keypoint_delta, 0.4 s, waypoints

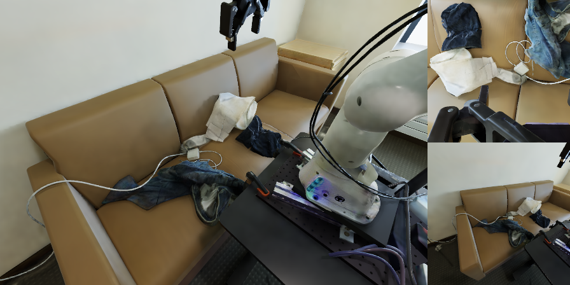R 77 143 524, 5 96 27, -69 22 -69, 89. Camera 876, 0 69 72, 100 0 0

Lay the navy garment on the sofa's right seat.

R459565656501521463487493471
